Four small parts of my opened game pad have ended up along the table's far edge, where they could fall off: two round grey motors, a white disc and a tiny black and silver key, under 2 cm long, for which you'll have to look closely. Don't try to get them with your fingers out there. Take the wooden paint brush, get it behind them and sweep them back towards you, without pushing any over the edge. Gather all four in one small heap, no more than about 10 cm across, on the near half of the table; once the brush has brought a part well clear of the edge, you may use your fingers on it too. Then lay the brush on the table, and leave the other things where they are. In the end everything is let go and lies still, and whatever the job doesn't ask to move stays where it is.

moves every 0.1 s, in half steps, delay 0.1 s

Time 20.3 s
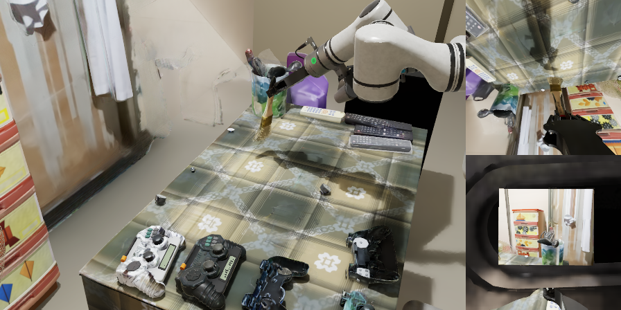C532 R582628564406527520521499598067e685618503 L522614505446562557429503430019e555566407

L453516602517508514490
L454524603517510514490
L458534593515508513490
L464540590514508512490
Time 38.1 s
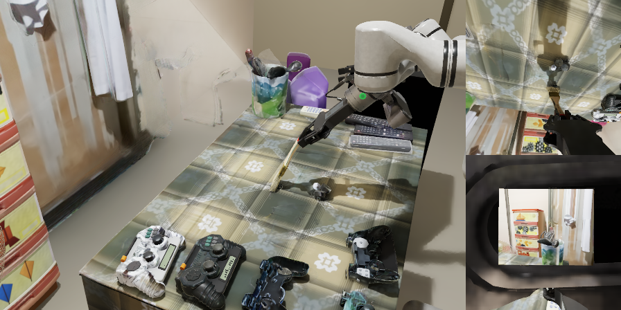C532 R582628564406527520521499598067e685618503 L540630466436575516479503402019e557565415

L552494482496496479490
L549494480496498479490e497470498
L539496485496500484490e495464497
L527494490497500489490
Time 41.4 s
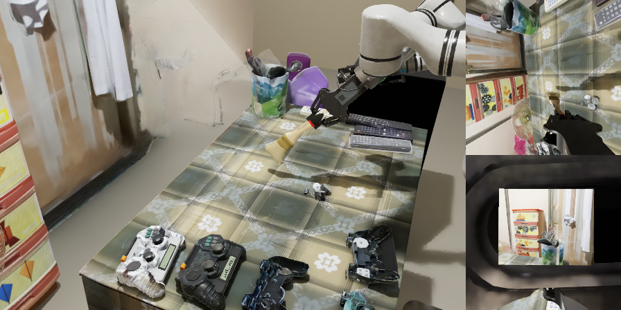C532 R582628564406527520521499598067e685618503 L546621472435575513569565467019e562562425

L508520523560434500490e526524531
L506516526563436502490
L508520526563438502490
L510528522566440501490
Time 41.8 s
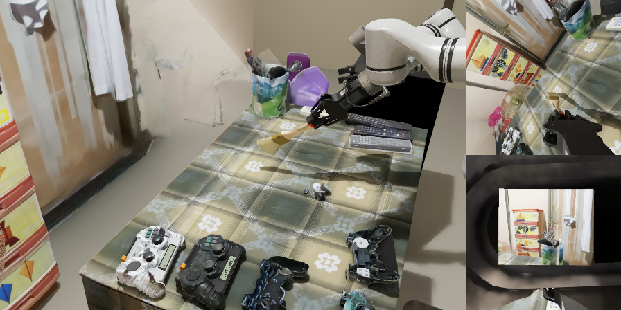C532 R582628564406527520521499598067e685618503 L546625477428569512568565535019e567570431

L510530522566440501490e535540523
L510536522566442501490e536536521
L509536528570446503490
L510560527568450502490
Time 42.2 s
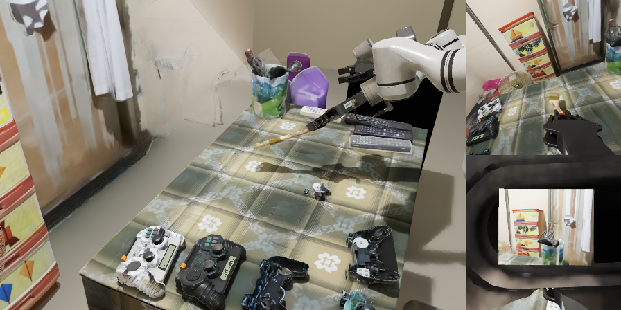C532 R582628564406527520521499598067e685618503 L547630482421561511538533586019e575579435

L511582525563454502490
L512602519535476499490e544542507
L514612512508496498490e530490529
L505590507
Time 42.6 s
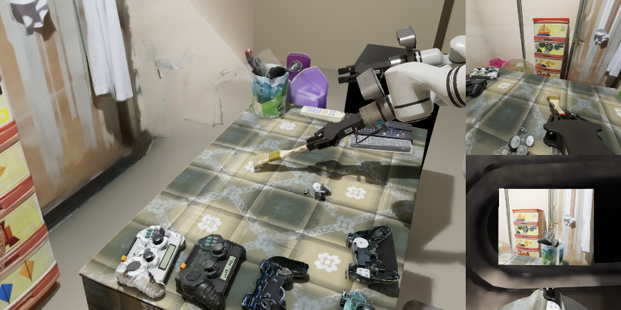C532 R582628564406527520521499598067e685618503 L548647486418555511513499599019e585588438

L504568509
L507548508
L507532508
L505518507
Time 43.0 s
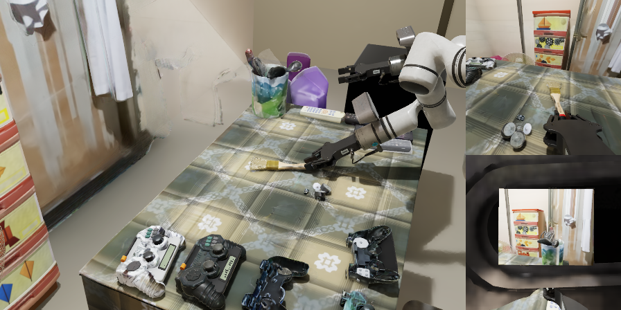C532 R582628564406527520521499598067e685618503 L548660486418556512513499599019e591579447

L505510503
L503506502
L503504502
L503504502
L503504502
L502502501
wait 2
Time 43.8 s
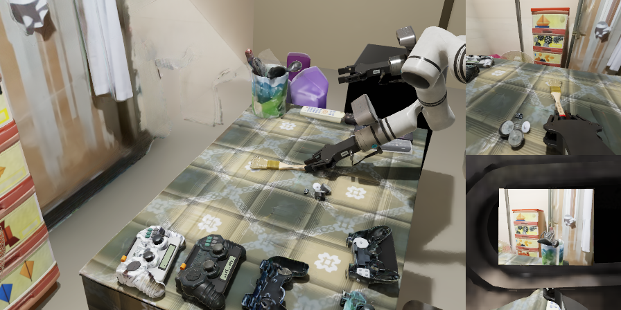C532 R582628564406527520521499598067e685618503 L548661487419557512514499599019e592576448

L500500500500500500528
L500500500500500500528
L500500500500500500523
L498500499500500500506
hold
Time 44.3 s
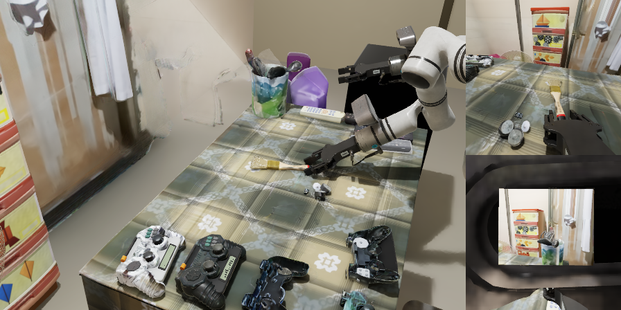C532 R582628564406527520521499598067e685618503 L548662487419557513515499599045e592576448

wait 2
L504484498
L508468498
L511438502
L512418503e469474494
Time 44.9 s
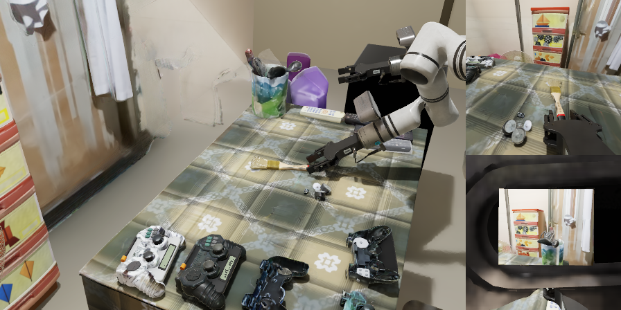C532 R582628564406527520521499598067e685618503 L550658486420558512515500599045e590574448

L507408504e465474489
L498410499
L496428500
L495444501
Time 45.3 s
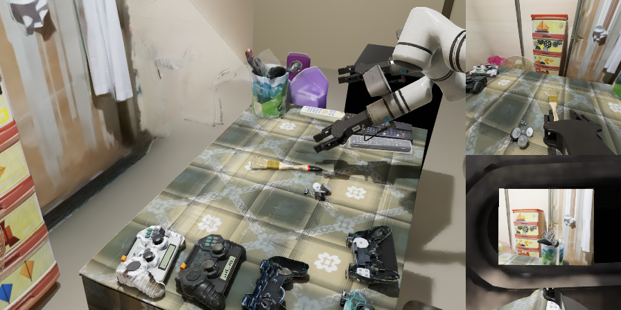C532 R582628564406527520521499598067e685618503 L553642486420558512515499599045e585567447

L497472501
L496488502
L499496502
L499496502
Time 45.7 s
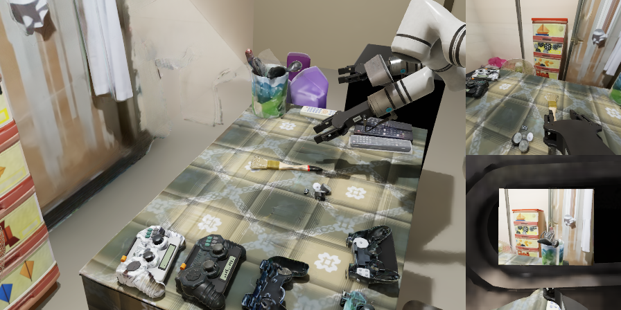C532 R582628564406527520521499598067e685618503 L552637486419558512514499599045e584564447

hold
hold
hold
hold
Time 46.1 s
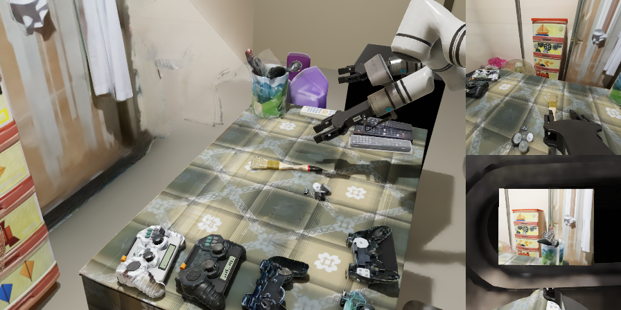C532 R582628564406527520521499598067e685618503 L552637486419558512514499599045e584564447

hold
hold
hold
hold
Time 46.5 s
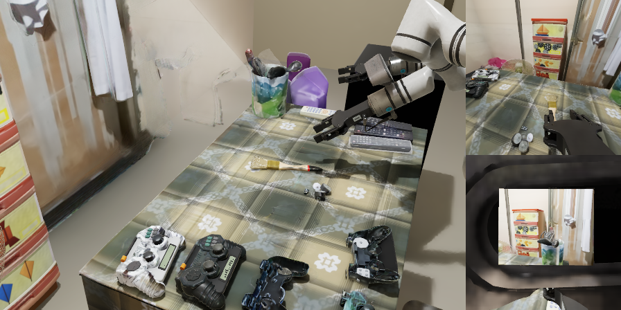C532 R582628564406527520521499598067e685618503 L552637486419558512515499599045e584563447

hold
hold
hold
hold
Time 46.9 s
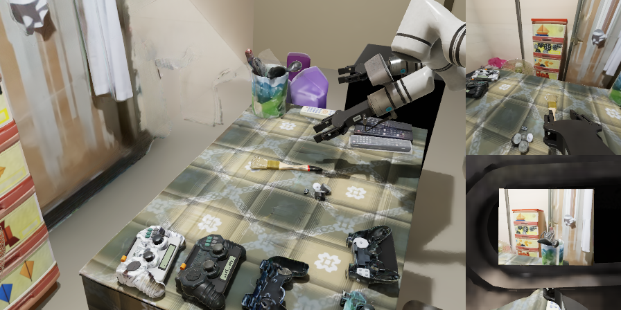C532 R582628564406527520521499598067e685618503 L552637486419557512515499599045e584563447

done
